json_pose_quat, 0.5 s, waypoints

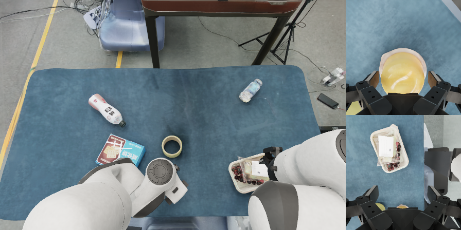R 322 -250 312, -2 0 -100, -100 -1 2, 85. L 314 38 26, 0 -1 -100, -75 66 0, 85. Camera 254 -1 911, 37 3 -93, 8 -100 0
{"right": {"position": [0.322, -0.250, 0.312], "rotation": [0.010, 0.712, -0.702, -0.007], "gripper": 0.085}, "left": {"position": [0.314, 0.038, 0.026], "rotation": [0.002, 0.413, -0.911, 0.002], "gripper": 0.085}}

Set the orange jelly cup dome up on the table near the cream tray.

{"left": {"position": [0.316, 0.038, 0.024], "rotation": [0.001, 0.413, -0.911, -0.001], "gripper": 0.045}}
